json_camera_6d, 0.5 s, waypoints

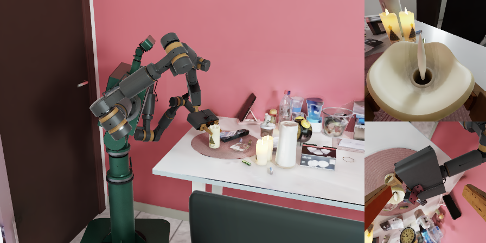R 64 -88 1930, 10 65 76, -18 -74 65, 72. L 165 50 1962, 55 58 -60, -81 20 -55, 52. Base. Camera 812, 0 -94 -34
{"right": {"position": [0.064, -0.088, 1.930], "rotation": [-0.979, 0.198, -0.043, -0.177, -0.736, 0.653], "gripper": 0.072}, "left": {"position": [0.165, 0.050, 1.962], "rotation": [0.194, -0.790, -0.582, -0.813, 0.203, -0.546], "gripper": 0.052}, "base": [0.000, 0.000, 0.000]}

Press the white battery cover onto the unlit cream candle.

{"right": {"position": [0.064, -0.088, 1.929], "rotation": [-0.980, 0.197, -0.042, -0.176, -0.736, 0.654], "gripper": 0.072}, "left": {"position": [0.165, 0.055, 1.965], "rotation": [0.196, -0.789, -0.582, -0.814, 0.200, -0.546], "gripper": 0.011}, "base": [0.000, 0.000, 0.000]}
